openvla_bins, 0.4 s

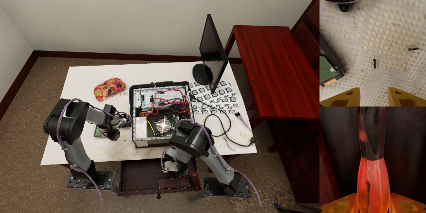R 120 368 1004, 0 53 85, -5 -85 52, 25. L -267 173 998, 3 48 88, 86 43 -27, 23. Camera 1003, 0 -52 -85

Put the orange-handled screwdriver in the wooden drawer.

128 128 128 128 128 128 107 129 133 141 128 127 127 61
